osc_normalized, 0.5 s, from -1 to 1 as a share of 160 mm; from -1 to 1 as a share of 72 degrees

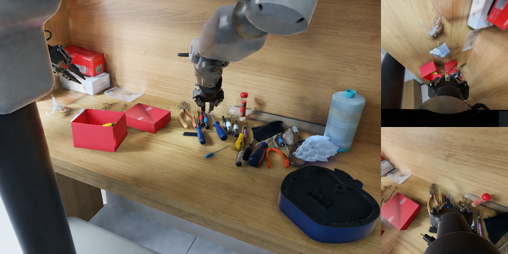R 484 -261 32, 50 25 -83, 44 -90 0, 15. L 297 80 149, 23 -73 -64, 93 -4 38, 20. Camera -392 -636 541, 77 38 -51, 44 -90 0

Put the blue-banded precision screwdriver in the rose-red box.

[0.057, 0.027, -0.081, 0.000, 0.000, 0.000, 0.69, 0.000, 0.000, 0.000, 0.000, 0.000, 0.000, 0.54]
